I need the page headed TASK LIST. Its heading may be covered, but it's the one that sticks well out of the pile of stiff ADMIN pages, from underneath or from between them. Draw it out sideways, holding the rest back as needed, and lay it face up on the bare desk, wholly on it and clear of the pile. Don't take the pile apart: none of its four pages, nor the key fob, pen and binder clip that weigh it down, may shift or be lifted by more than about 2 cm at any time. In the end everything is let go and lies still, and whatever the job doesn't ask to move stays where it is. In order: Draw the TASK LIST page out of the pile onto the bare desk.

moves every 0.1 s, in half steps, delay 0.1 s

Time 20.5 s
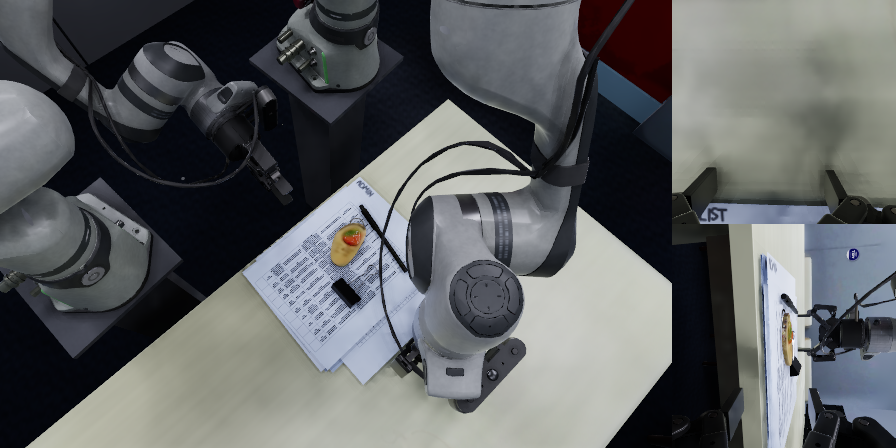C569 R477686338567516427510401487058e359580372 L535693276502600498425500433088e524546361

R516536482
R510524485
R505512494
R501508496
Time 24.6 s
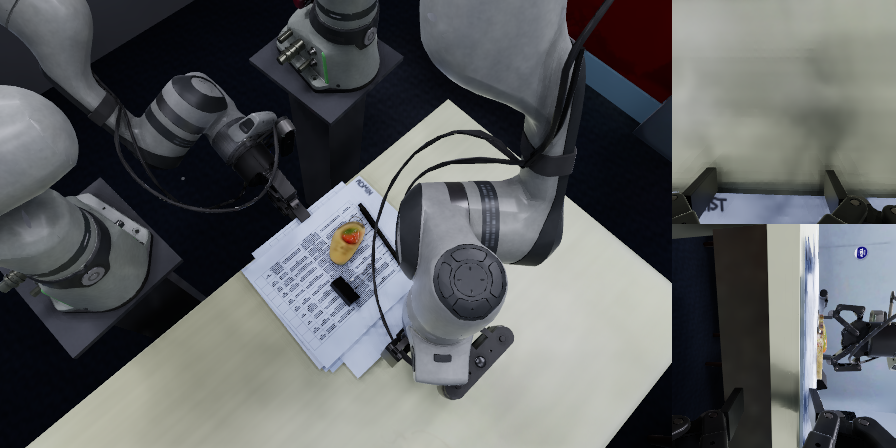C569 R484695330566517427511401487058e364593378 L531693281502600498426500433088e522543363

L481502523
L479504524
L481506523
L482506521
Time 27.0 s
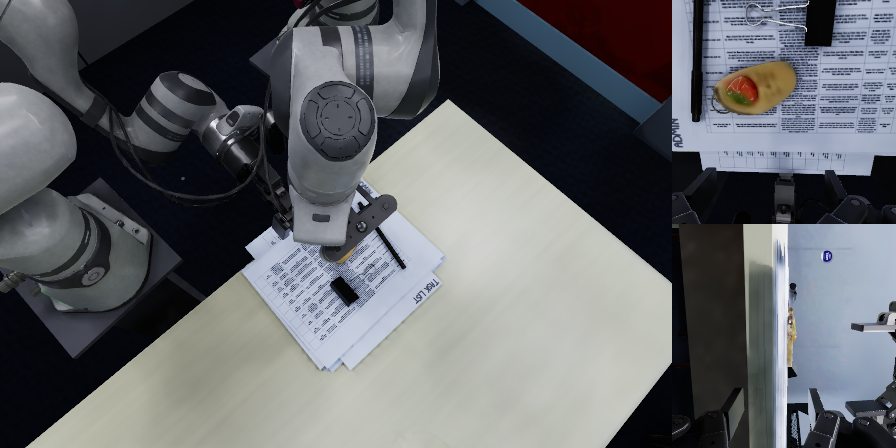C569 R479689333567500426501400500058e359595375 L485675331488598515425501434088e500522396

L476554519
L485550511
L492532501
L495522496
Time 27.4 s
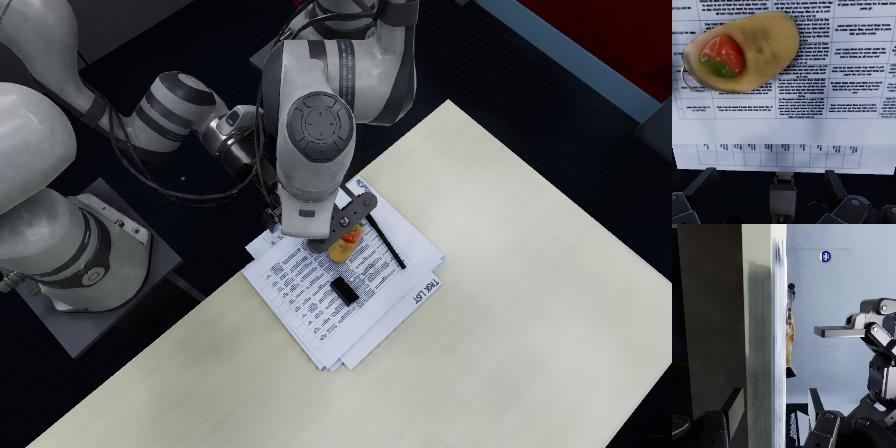C569 R479689333567500426501400501058e358596375 L481685334486598515426500433088e502524389

L501508496
L500502497
hold
hold
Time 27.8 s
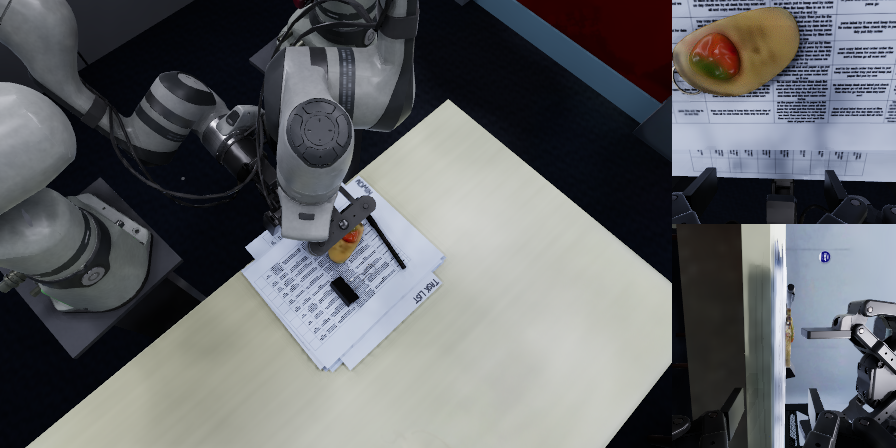C569 R479689333567500426500400501058e358596375 L481686334486598515426500433088e503525386

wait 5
R503500497500500500460 L498508499
R505498494501500498460 L501514498501500498500
R508500491501500498460 L501518498
R508502491500500500460 L503518497
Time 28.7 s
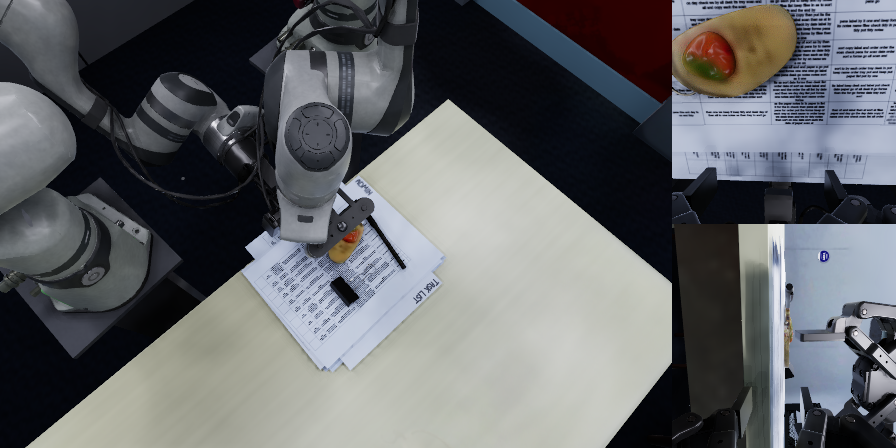C569 R480688332567499426500400501039e358597375 L481688334487598516426500433088e503526385

R505502494500500500466 L501516498
R504502495502500501476 L501514498
R501502498502500501485 L503510497
R500502497502500501495 L503506497
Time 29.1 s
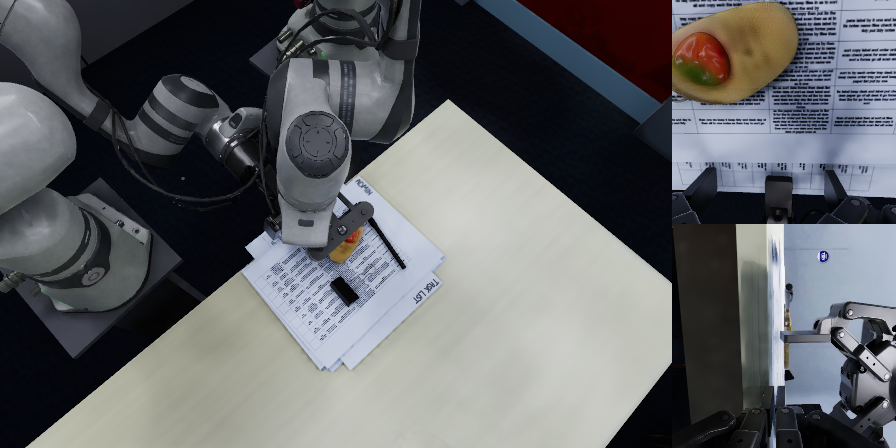C569 R481688331567499426500400501002e358597375 L481691333487598516426501433088e504528381

L501504498
L500504500
R497500500 L501502498
R496500502
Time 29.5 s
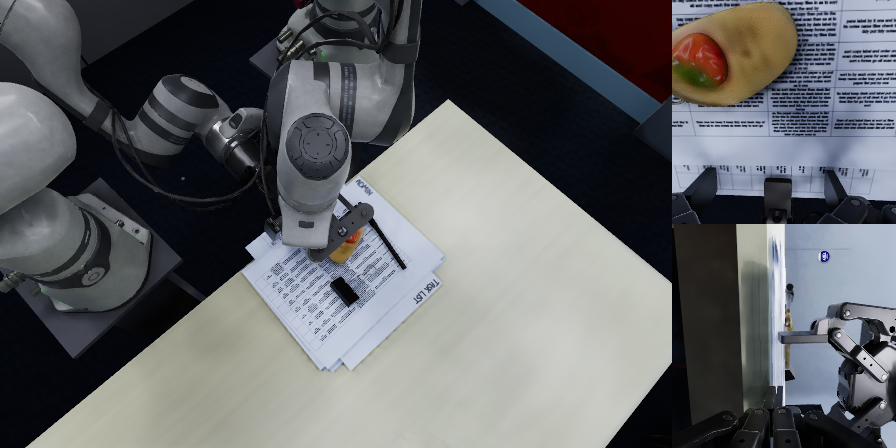C569 R481689331567500426500400500002e358597375 L481691333487598515426501433088e504528380

R495500506 L505502497
R492500509 L505502497
R490500512 L504502495
R488498514 L504502495
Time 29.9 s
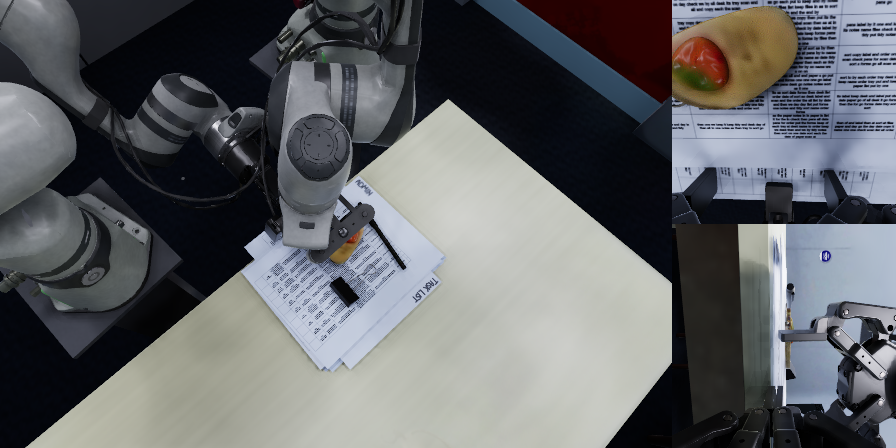C569 R480689332567500426500400500002e358596375 L482691333487598515425501433088e505528380

R490498512 L505502497
R494498510 L505502497
R496498507 L504502498
R496498505 L504502498
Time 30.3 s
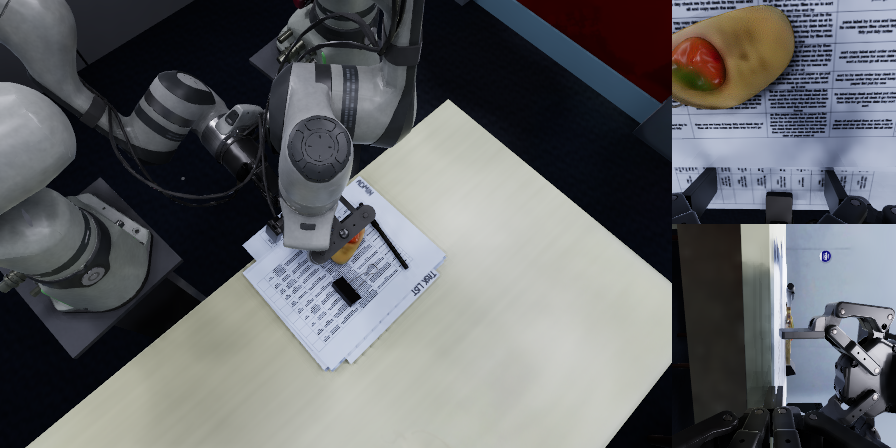C569 R479689333567500426500400500002e358596375 L482692332487598515426501433088e505528380

R496498505 L504502498
R496498505
R496498505
R499498504
R499498504
hold
L501500498
L501498498
R498498506
R495498506
R488498514
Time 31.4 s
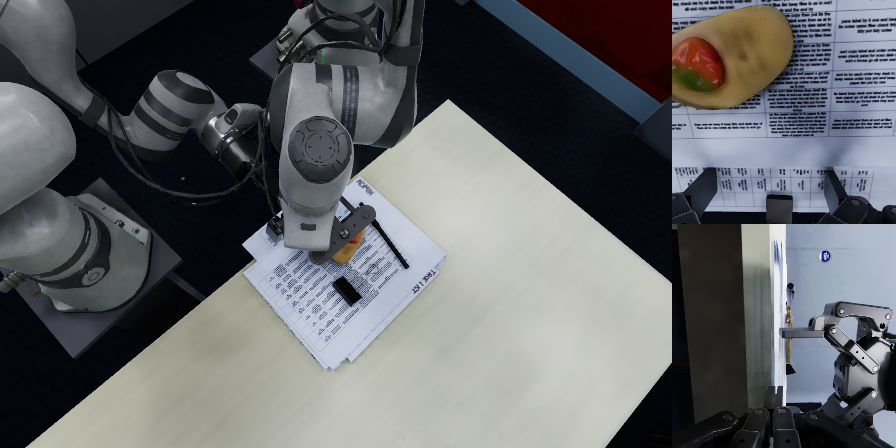C569 R478689334567500426500400500002e357595374 L482691332487598516425501433088e505528380

R484500518 L501498496
R475500526
R471500531 L501500496
R469500534
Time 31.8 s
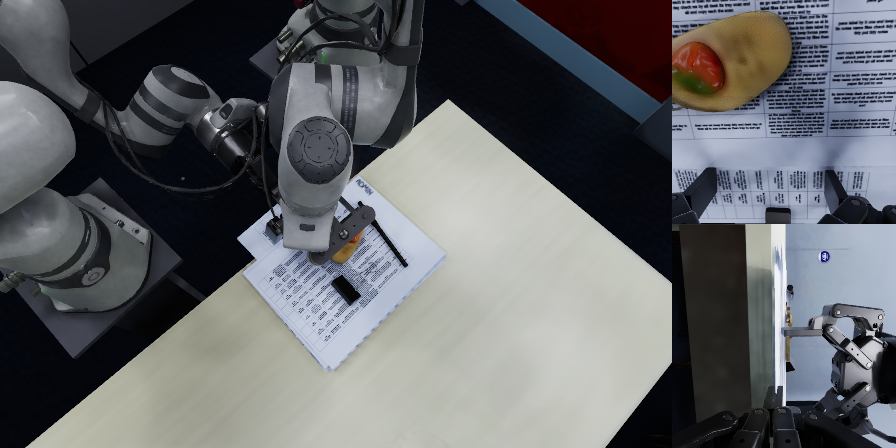C569 R475689338567500426500400500002e356594374 L482691332487598516425501433088e504528380

R469498531 L501502496
R475500523 L504504495
R479498522 L504504495
R487500518 L505504497
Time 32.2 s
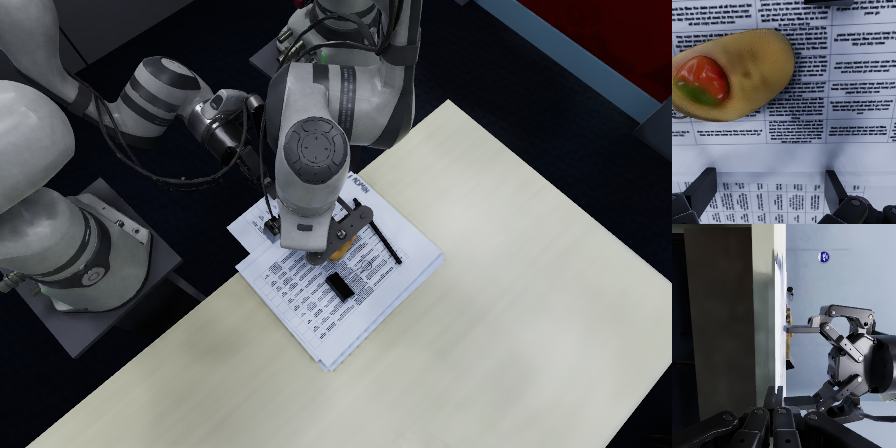C569 R471689341567500426500400500002e355593373 L481691332487598516425501434089e504528380

R490498515 L507504495
R494498513 L507504495
R495500512 L507504495
R497500510 L507504495
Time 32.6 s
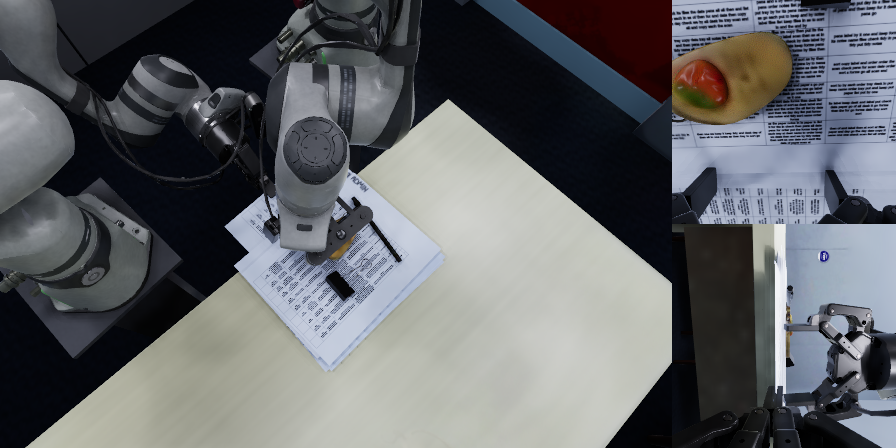C569 R469689343567500426500400500002e354593372 L481691332487598516425501434088e504528381

R497498510 L505504497
R497498510 L505504497
R497498510 L505504497
R498498509 L505504497
R498498509 L505504497
R498498509 L505504497
R502498507 L505502497
R503498505 L505502497
R503500505 L504498498
R503500505 L503494500499500502500
R502500504 L494494508
L483494520499502502500
R504500495 L475496526
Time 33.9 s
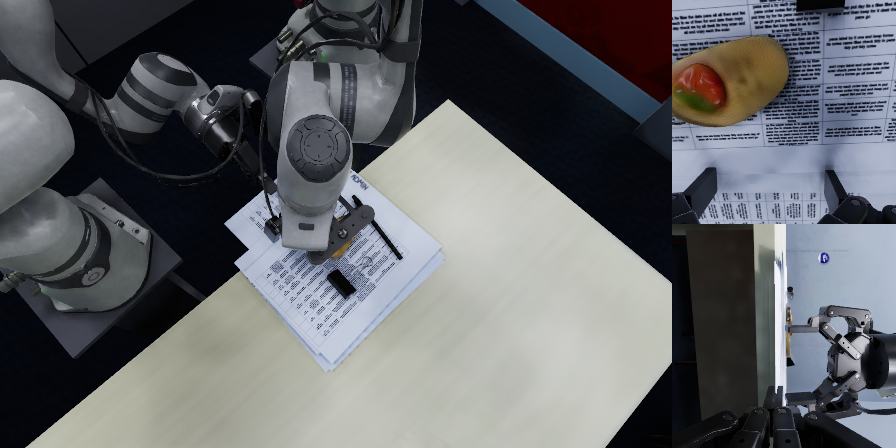C569 R469689344567500426500400500002e354593372 L480690333487598516425500434088e504528381

R504500495 L476498525497502503500
L486504517
L491508511
L497508503
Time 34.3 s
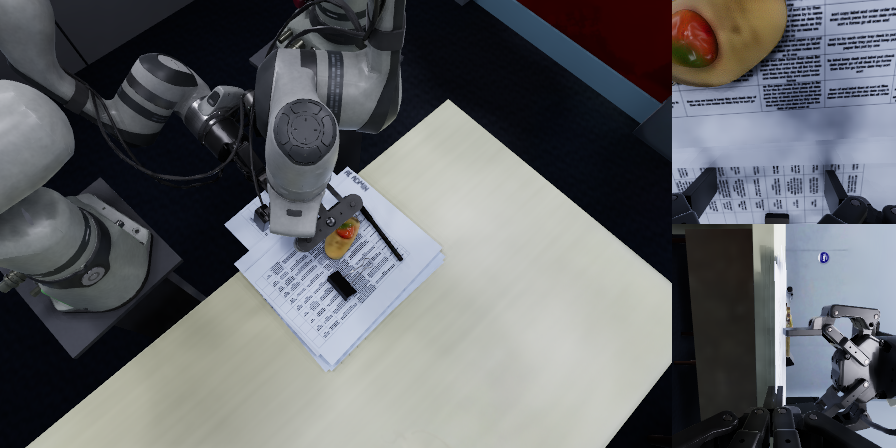C569 R469689343567500426500400500002e354593372 L477691337486598515424499435088e503527383

L497508500
L501504498
L504502495
L508502491
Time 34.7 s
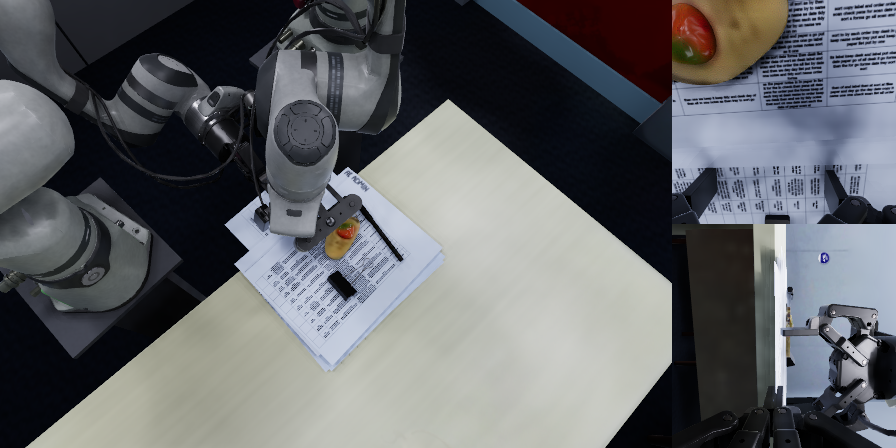C569 R470689343567500426500400500002e354593372 L477691337486598515425499434088e503527382

L510502488
L513502485
L513502485
L514502486
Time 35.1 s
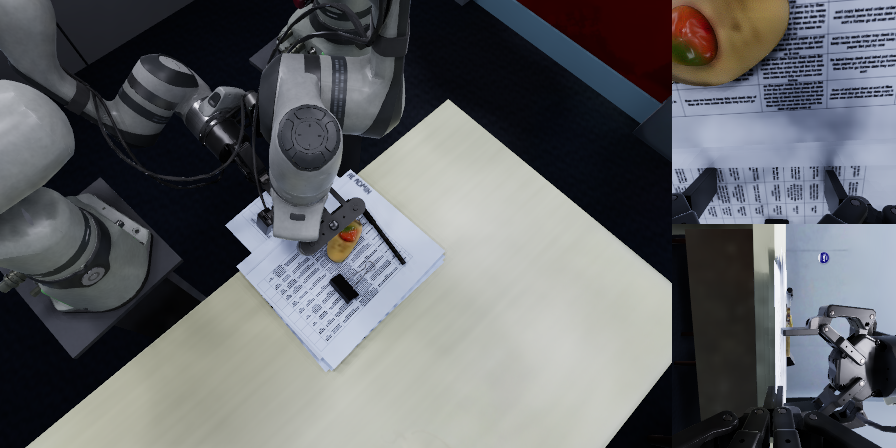C569 R470689343567500426500400500002e354593372 L478691335486598515425499434088e503528381

L514504486
L514504486
L513504488
L511504491
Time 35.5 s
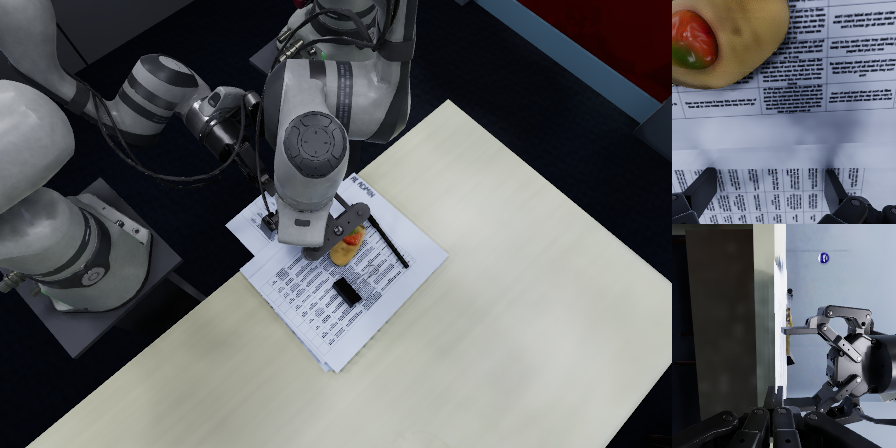C569 R470689343567500426500400500002e354593372 L480691333486598515425499434088e504528381

L507504495
L505504497
L505504497
L505504497
L505504497
L505504497
L505504497
R500500500 L505500497
R501500498 L504498498
L505488497
L505478497
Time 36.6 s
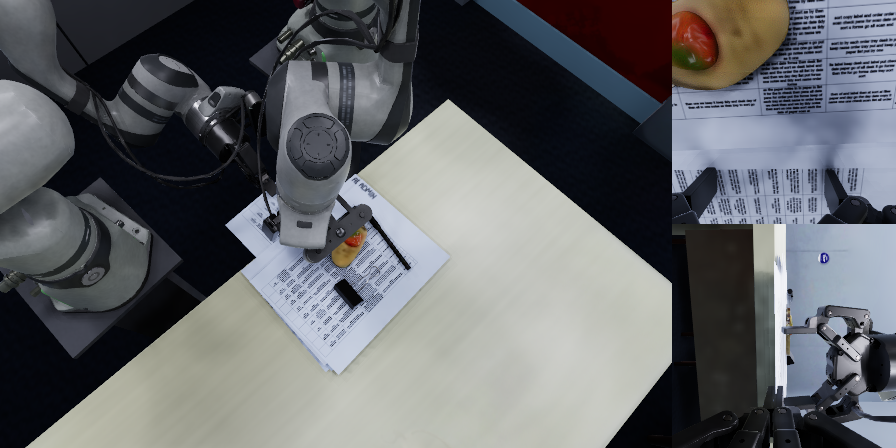C569 R470689343567500426500400500002e354593372 L481691333486598515424499434088e504527382

L512450489
R501502496 L517428483500500497500
R501502496 L536420460495500493500
R501502496500502500498 L551428446491500489500
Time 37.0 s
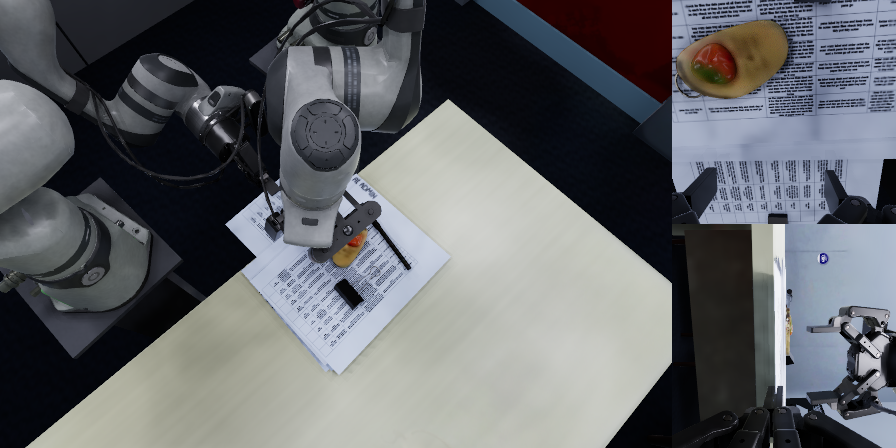C569 R470688343567500426500400500002e354593372 L485678328488598513424499435088e502524391

L565452432485498487500
R500502500500504500498 L571464429483498483500
L569480425481498482500
L572490422481498482500
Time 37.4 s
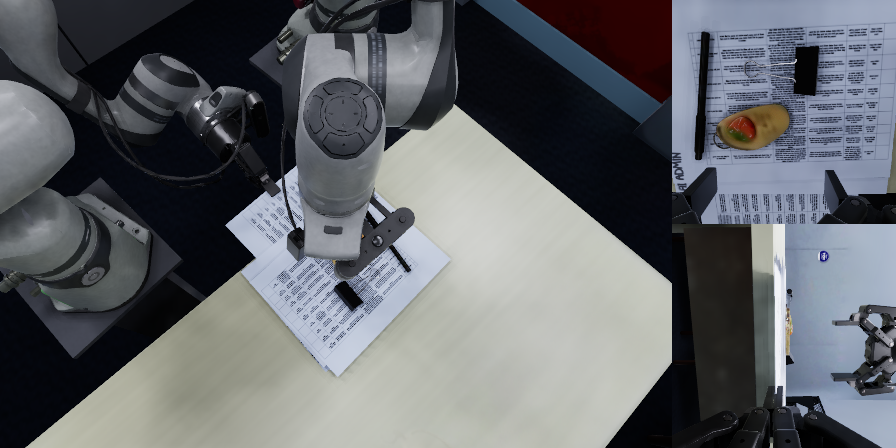C569 R470689343566500425500400500002e355593373 L499670312499600500425499434088e503523394

L572510422485498484500
L570520423486498486500
L562538427491500489500
L559552430492500494500
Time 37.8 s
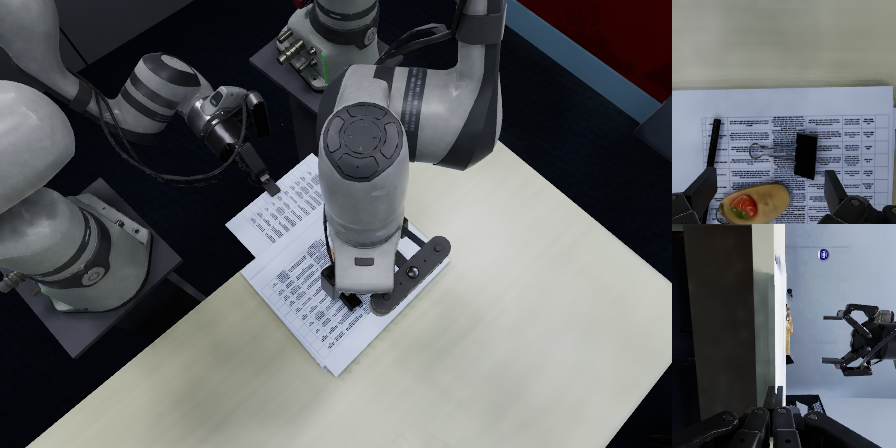C569 R470689343566500425500400500002e355593373 L513673297509599490426500433088e509527385

L543564450
L527562465
L509548484
L503538490
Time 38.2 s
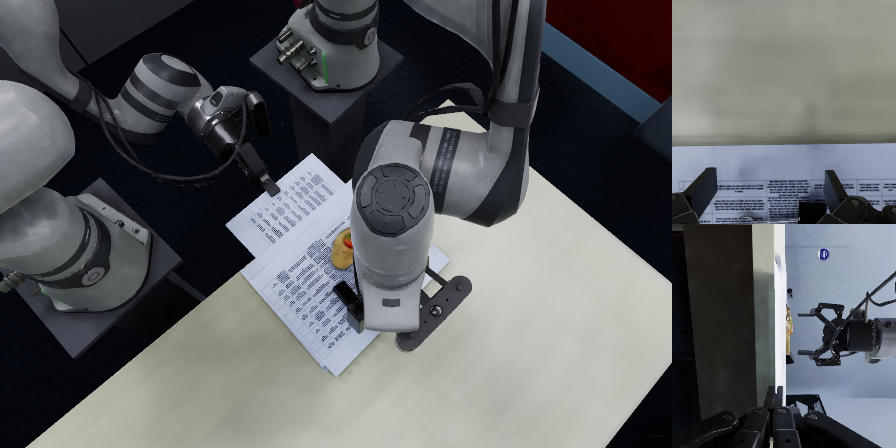C569 R470689343566500425500400500002e355593373 L520686289509599489426500433088e516534372

L501528496
L500520497
L500508497
L497504497
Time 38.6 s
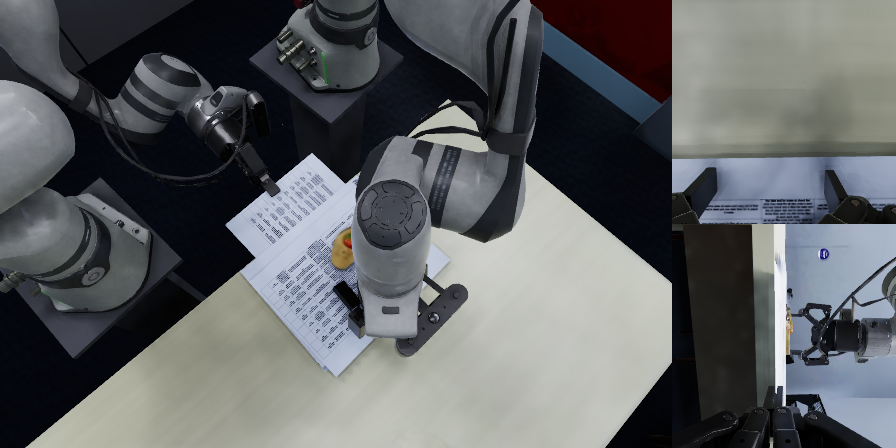C569 R470689343566500425500400500002e355593373 L520691289510599489426500433088e516537368

hold
hold
hold
hold
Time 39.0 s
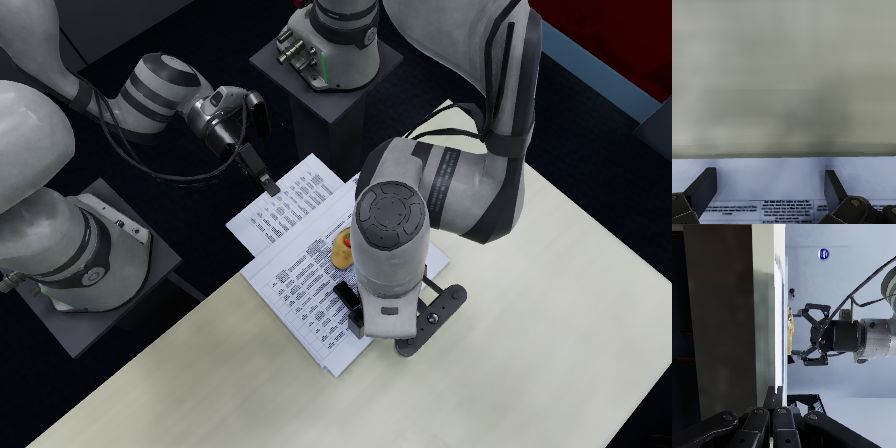C569 R470689343566500425500400500002e355593373 L520691289510599489426500433088e516538368

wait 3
L500502500
hold
L500502500
L500502500
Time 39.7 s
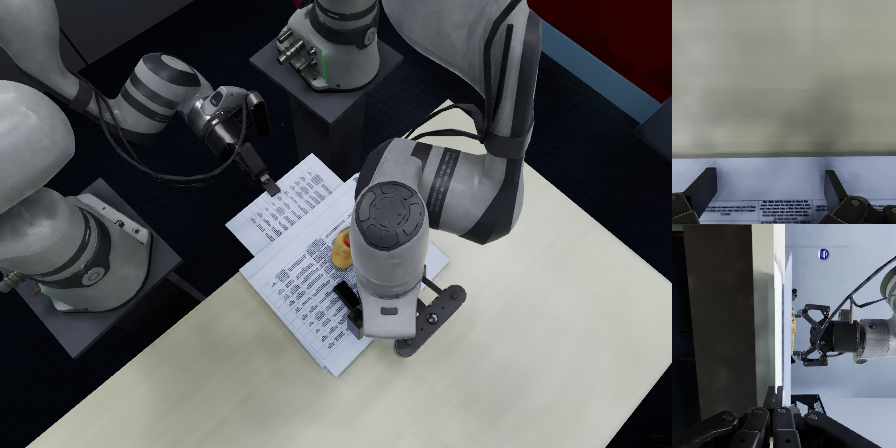C569 R470689343566500425500400500002e355593373 L520691289510599489426500433088e516538367

hold
R499500502
R496500505
R492500506
R491500508
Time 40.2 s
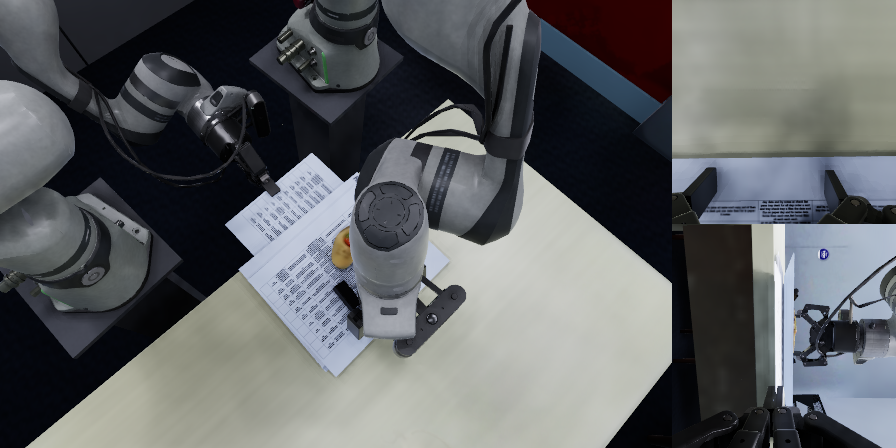C569 R470689343566500425500400500002e355593373 L520691289510599489426500433088e516538367

R489500509
R493502505
R496502502
hold
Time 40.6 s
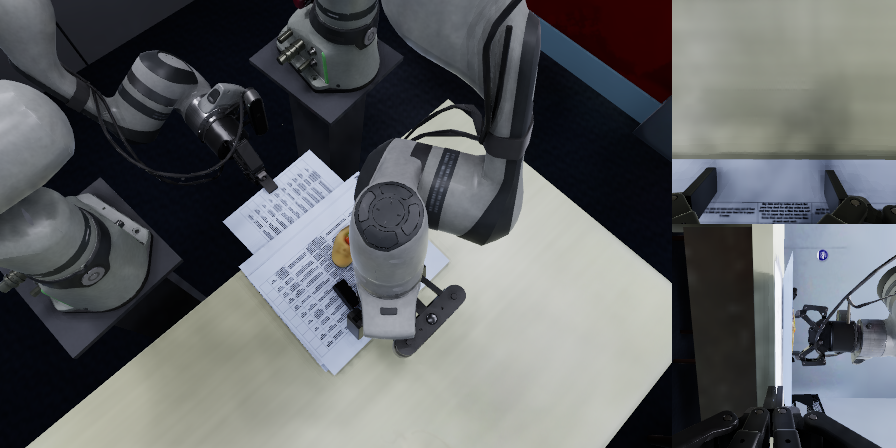C569 R469688344566499425500400501002e354593372 L520691289510599489426500433088e516538367

hold
L503502500
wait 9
R496500505
R492500509
R492500509
R492500512
R492500512
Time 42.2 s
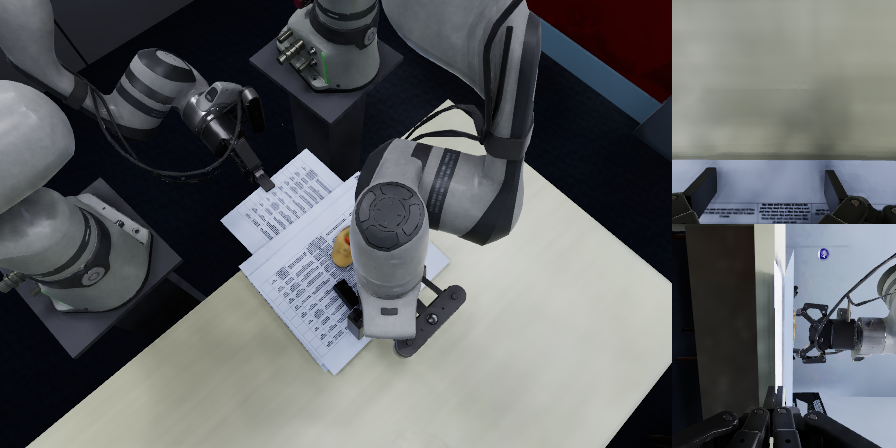C569 R467689345566500425500400500002e355592372 L520691289510599489426500433088e516538367

R490500512
R494500508
hold
hold
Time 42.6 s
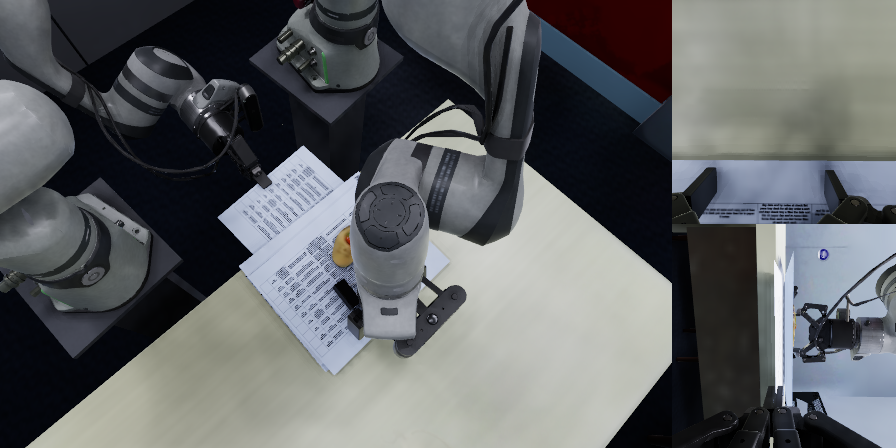C569 R466689347566500425500400500002e354592372 L520691289510599489426500433088e516538367

hold
R494498508 L499502502
R487498515
R473498529
R463498537
R457498545
